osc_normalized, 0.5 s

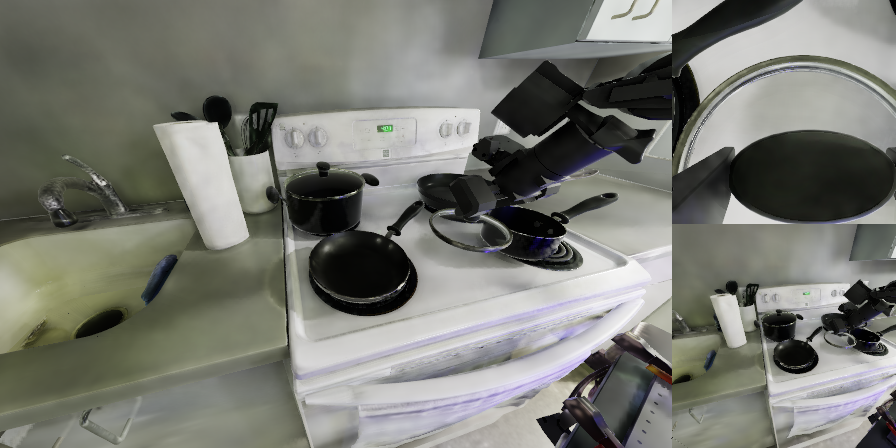R 414 243 141, 59 4 -81, 10 -100 2, 59. Camera 121 586 340, 83 -19 -53, -24 -97 -2

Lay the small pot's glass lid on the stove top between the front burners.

[0.003, -0.003, -0.192, 0.000, 0.000, 0.000, 0.57]
